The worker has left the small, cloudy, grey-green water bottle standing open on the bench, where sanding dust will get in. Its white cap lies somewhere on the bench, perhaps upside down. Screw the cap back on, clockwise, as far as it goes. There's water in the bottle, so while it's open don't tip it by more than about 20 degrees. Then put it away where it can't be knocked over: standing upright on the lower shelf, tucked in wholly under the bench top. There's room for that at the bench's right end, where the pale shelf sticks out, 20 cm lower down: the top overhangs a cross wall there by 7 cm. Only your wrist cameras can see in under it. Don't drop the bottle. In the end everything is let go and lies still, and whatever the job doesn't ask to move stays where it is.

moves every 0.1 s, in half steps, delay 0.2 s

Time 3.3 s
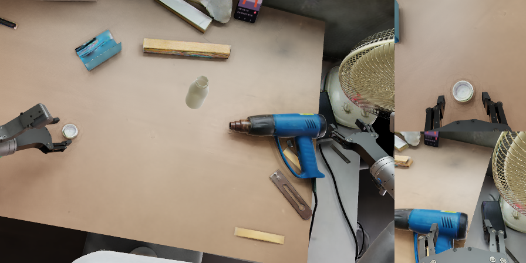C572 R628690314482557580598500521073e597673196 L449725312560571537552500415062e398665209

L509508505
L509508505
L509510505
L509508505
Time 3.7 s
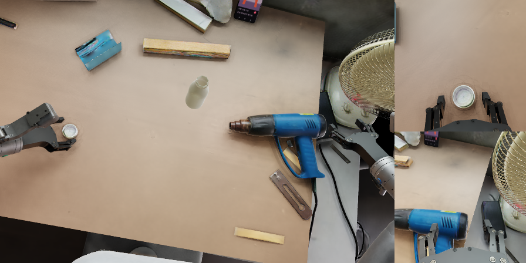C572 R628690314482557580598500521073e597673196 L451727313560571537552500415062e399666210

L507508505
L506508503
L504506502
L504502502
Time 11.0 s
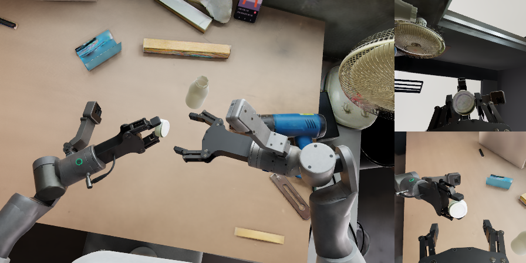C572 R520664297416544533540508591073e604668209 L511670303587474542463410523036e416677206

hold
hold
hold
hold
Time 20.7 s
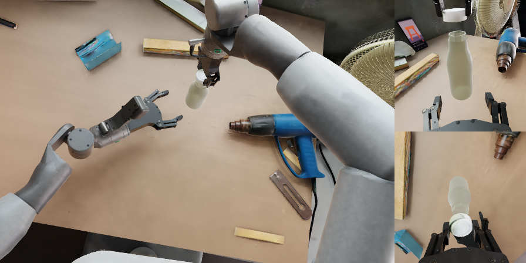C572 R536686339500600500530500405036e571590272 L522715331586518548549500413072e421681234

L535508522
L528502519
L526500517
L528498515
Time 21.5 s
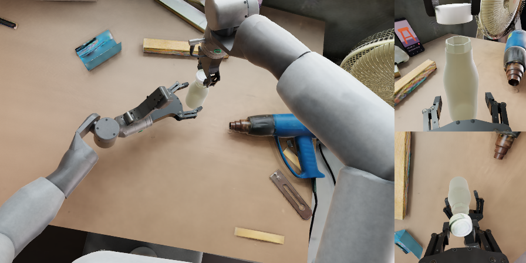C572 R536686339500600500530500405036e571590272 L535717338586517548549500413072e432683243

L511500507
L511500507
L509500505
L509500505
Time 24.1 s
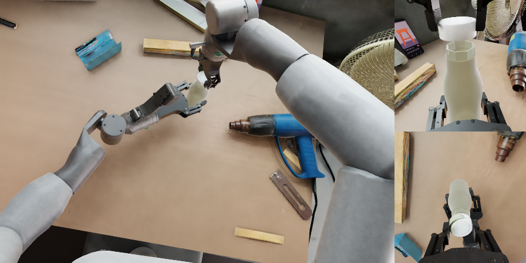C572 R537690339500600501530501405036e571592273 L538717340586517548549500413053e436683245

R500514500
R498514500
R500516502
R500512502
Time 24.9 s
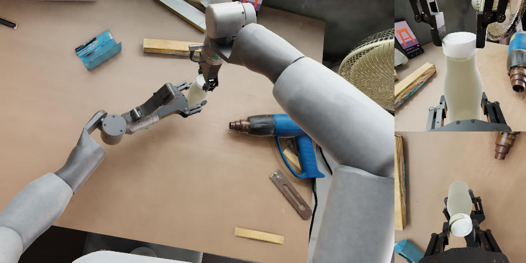C572 R537693339499600500517500401036e571594274 L538717341586517548549500413053e436683245

R498508498500564500490
R498508498498564500490e513534505
R498508500498564502490e517540504
R496508498500564502490
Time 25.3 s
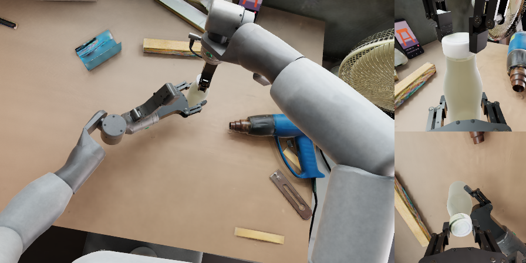C572 R537694339500600500469500405036e572597274 L538717341586517548549500413053e436683245

R498508498500564500490
R496508498500564502490
R500508500500536502490
R502508502500514498490e486488502
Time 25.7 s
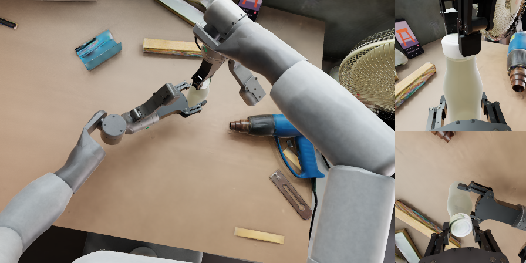C572 R537694338500600500429500430037e574602275 L538717341586517548549500413053e436683245

R502508500
R500508500
R500508500
R500508500
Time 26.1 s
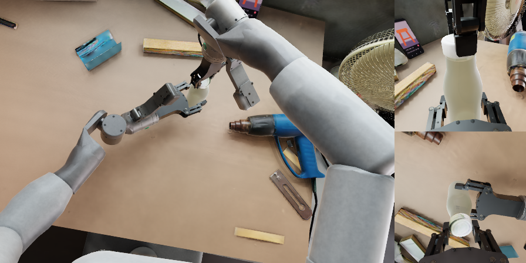C572 R537694338499600500422499438037e572600275 L538717341586517548549500413053e436683245

R500508500
R500508500
R500508500
R500508500
R500508500
R500508500
R500508500
R500508500502528500490
R498508500500556500490
R502508500500570498490
R500506498500580498490e476478501
R502504500500588498490e482482500
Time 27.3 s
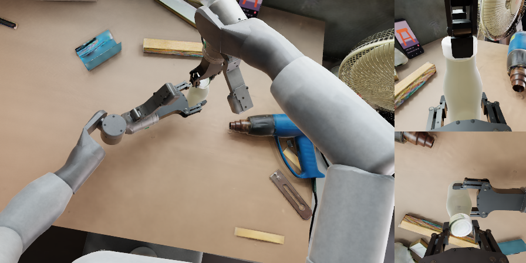C572 R537694338498600500412499453036e572599275 L538717341586517548549500413053e436683245

R502502498500594496490e492490499
R502500498498596496508
R502500496498592498500
R502500498498582498500e522518499
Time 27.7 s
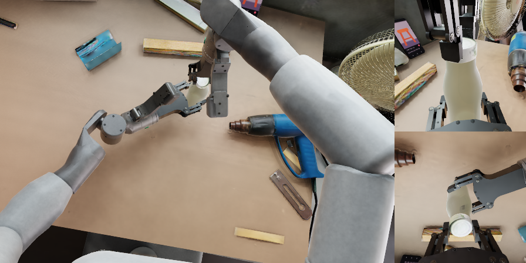C572 R536695339499600501400499499036e570597274 L538717341586517549549500413053e436683245

R502500498498570500500e528526501
R496502498500568504500
R496502500500566502500
R498500500500566500500
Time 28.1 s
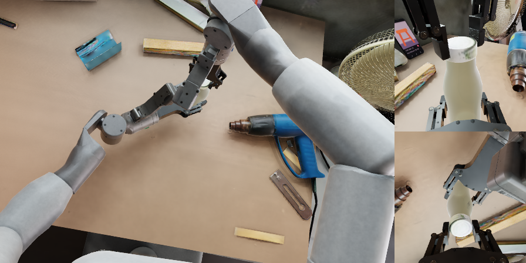C572 R537695338500600500416500554037e573599274 L538717341586517548549500413053e436683245

R498500500500566500500
R498500502500566500504
R498500502500566502500
R498500500500566502500
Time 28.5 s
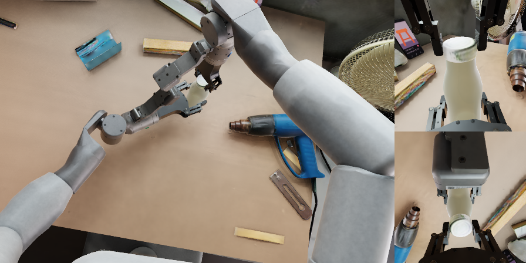C572 R537695338501600500451500587037e573599274 L538717341586517548549500413053e436683245

R498500502500566502500
R496500502500538502500
R496502500500510502500
R496500500
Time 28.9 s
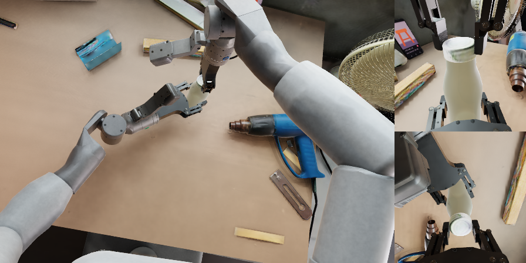C572 R537695339501600500493500600037e574600274 L539717340586517548549500413053e436683245

R496500500
R496500500
R496500500
R496500500
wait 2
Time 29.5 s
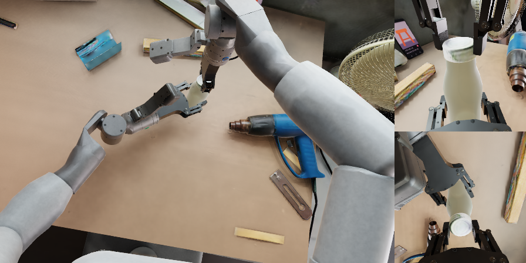C572 R537695339500600500496500600036e574600274 L539717340586517548549500413053e436683245

R498500500500500500537
R498500500500500500537
R500502500500500500527
R500500500500500500509
hold
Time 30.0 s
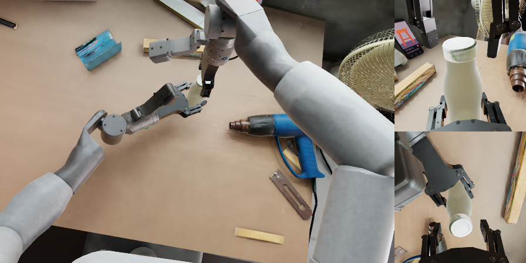C572 R536695339500600500496500600067e574600274 L539717340586517548549500413053e436683245

hold
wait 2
R507484491500504502500
R512468480502508504500
R512476484505518511500
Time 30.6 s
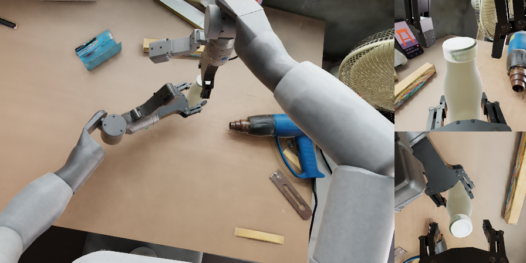C572 R536695338499600500497500600072e576600274 L539717340586517548549500413053e436683245

R507494491508526517500
R507506491508530519500 L500500500500500500521
R505510487509530521500 L500500500500500500521
R504510485509530521500 L500498500500500500518
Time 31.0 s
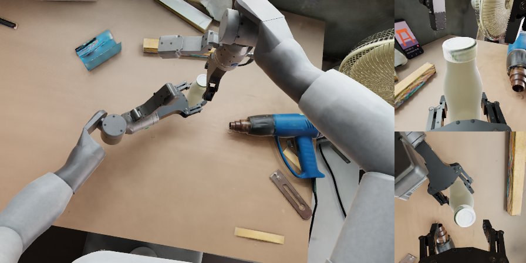C572 R538691336491599506512495599072e586598270 L539717340586517548549500413053e436683245

R504508485507530521500 L500500500500500500505
R502508486507530521500 L481498490
R505508487509530521500 L463498480
R505510487506528519500 L444498470
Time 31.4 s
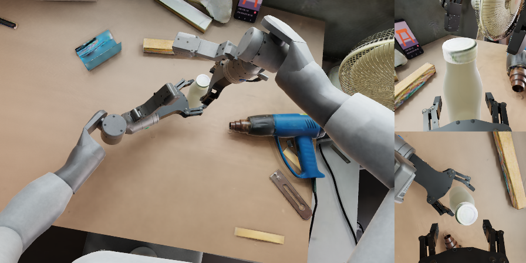C572 R539693335479597516534492594072e599603264 L538717340586517548549500413072e435683245

R505508487506524519500 L437496463
R501506490506518513500 L448498470
R503508490504518514500 L450492472498496502500
R501506490506522515500 L444482468496494504500
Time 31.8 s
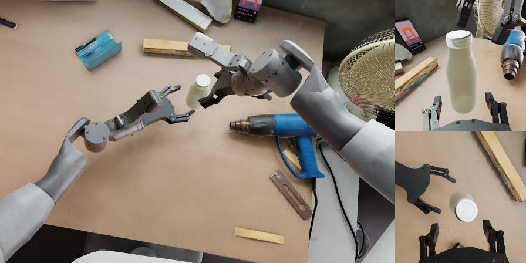C572 R540694334471592526553492585072e608611256 L528716335586517548549500413072e426683238

R505508491506520513500 L446482470496496504500
R503508490506522515500 L448476470497496506500
R503508492506526519500 L446472470497492508500
R503508490503518512500 L465480480498494504500e476490465
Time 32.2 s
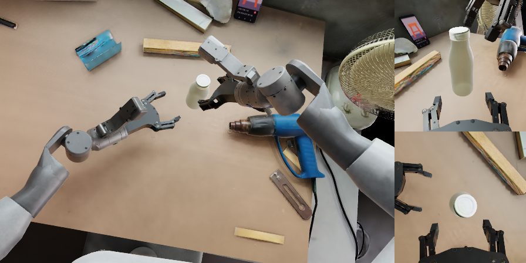C572 R541695332467588535565494576072e614617250 L517713329584521550551500414072e417680231

R500512496508516513500 L478486484498498502500e489494473
R495514505516520520500 L476486487496496504500
R497530506518520520500 L483488490
R491534507518514518500 L493494495
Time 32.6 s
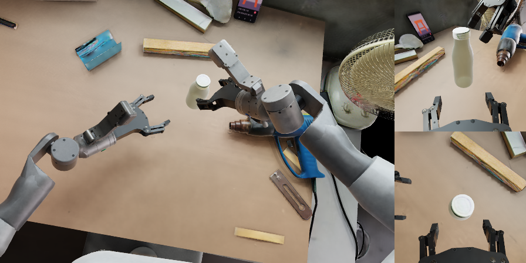C572 R541696333463581546576498565072e617623244 L511710325581525553555500416072e412678225

R491526505516508512500
R495524505511506509500
R495520505511506509500
R496520504509506507500
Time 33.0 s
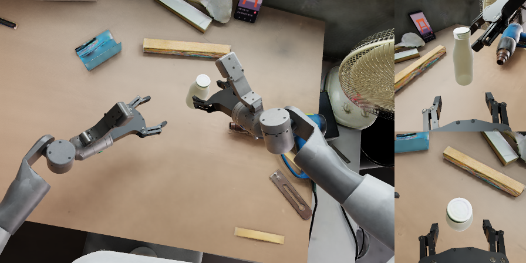C572 R539700335459569560582499557072e619629240 L509709324580526553555500417072e410677223

R498518502507504505500
R498514504507504505500
R496514504507504505500
R496516502507502505500
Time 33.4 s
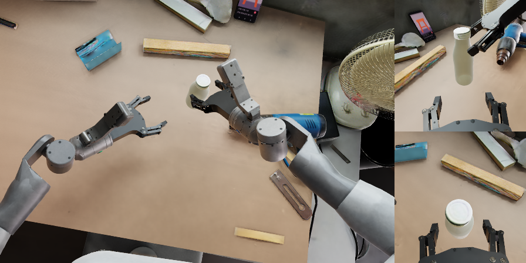C572 R538702337458562566584500554072e619632238 L509709324580526554555500417072e410677223

R496516502506502503500
R498512500
R498506498
hold
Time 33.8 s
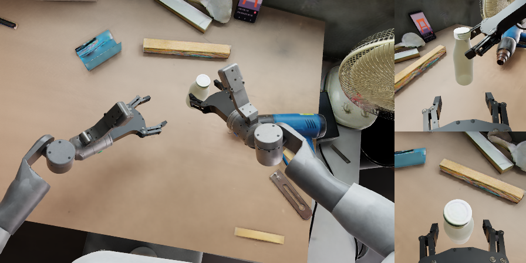C572 R538704338457558570585500553072e618635238 L509709324580526554555500417072e410677223

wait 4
R496514502
R495524505
R495526505
R496518502
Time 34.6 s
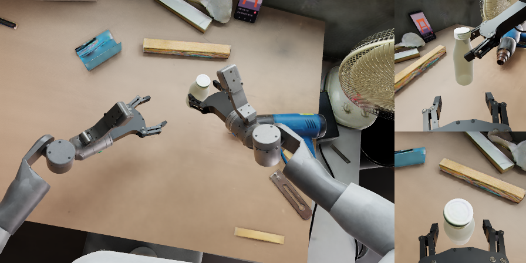C572 R537706338457558570585499552072e618636238 L509709324580526554555500417072e410677223

R494514503
R494514503
R496514502
R496516502500500502500
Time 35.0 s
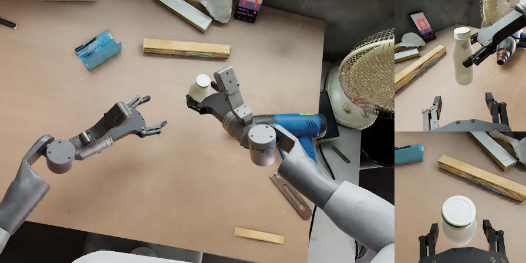C572 R537710339458558570585499552072e616637240 L509709324580526554555500417072e410677223

R496514500
R496510498500500500460
R498504500500500500460
R500500500500500500460
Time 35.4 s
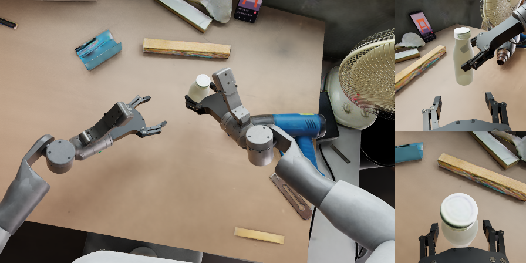C572 R536712340457557570585500552067e615639241 L509709324580526554555500417072e410677223

R500500500500500500460
R500500500500500500460
R500500500500500500460
hold
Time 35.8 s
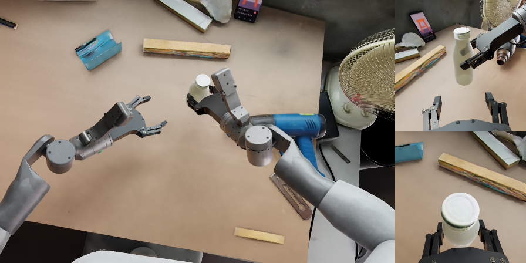C572 R536712340457557570585500552053e615639240 L509709324580526554555500417072e410677223

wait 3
R495486476
R490472453
R499470436
R508476431
R516480430500498502490
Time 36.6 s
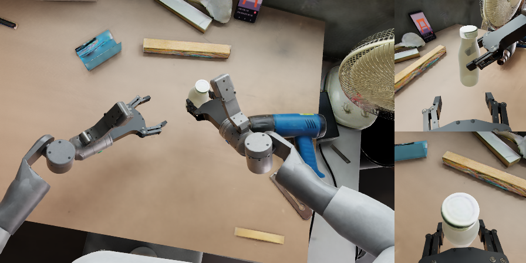C572 R535711335458558570585499552053e617638238 L509709324580526554555500417072e410677223

R520488431
R531494434500496500490e529486434
R532498432e526486430
R521498457
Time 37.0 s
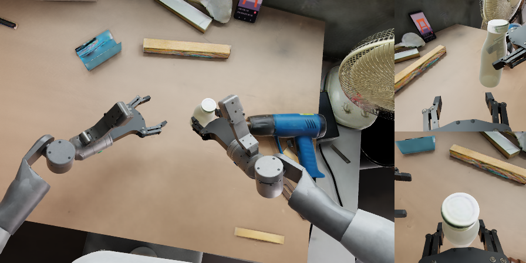C572 R539707320456557569585499553053e623633227 L509709324580526554555500417072e410677223

R519496457
R524492447500496502490
R534500432
R521498457
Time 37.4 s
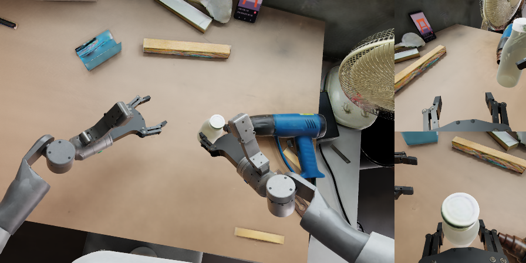C572 R543707312456557569584499554053e627631218 L509709324580526554555500417072e410677223

R519498455
R524496445502496502490
R534502432
R521500455
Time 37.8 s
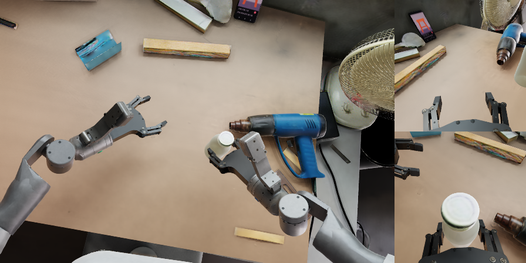C572 R549707300454557568583500556053e629625208 L509709324580526554555500417072e410677223

R519498455
R524496445
R534502432
R519500455
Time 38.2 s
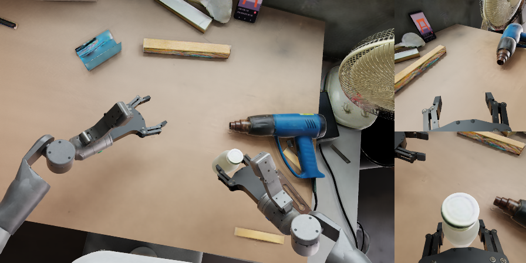C572 R555707289454557568582500557053e630619200 L509709324580526554555500417072e410677223

R519498455
R522496445500502500490
R532502430
R519500455
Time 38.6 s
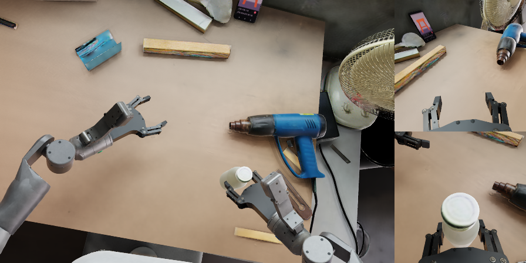C572 R560707279454557568583499556053e629612193 L509709324580526554555500417072e410677223

R519500455498504500490
R524496445500504502490
R532502430500506500490
R521502455e496472496
